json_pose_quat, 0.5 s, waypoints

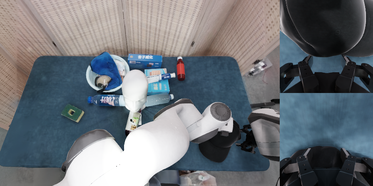R 358 -548 49, 15 14 -98, -96 26 -11, 60. L 404 -363 53, 3 -21 -98, -97 21 -7, 60. Camera 237 -16 865, 40 1 -92, 4 -100 1
{"right": {"position": [0.358, -0.548, 0.049], "rotation": [0.101, -0.609, 0.787, 0.011], "gripper": 0.060}, "left": {"position": [0.404, -0.363, 0.053], "rotation": [0.057, 0.620, -0.777, 0.092], "gripper": 0.060}}

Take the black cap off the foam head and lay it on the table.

{"right": {"position": [0.366, -0.541, 0.042], "rotation": [0.104, -0.618, 0.779, 0.020], "gripper": 0.085}, "left": {"position": [0.401, -0.377, 0.049], "rotation": [0.059, 0.608, -0.784, 0.107], "gripper": 0.085}}
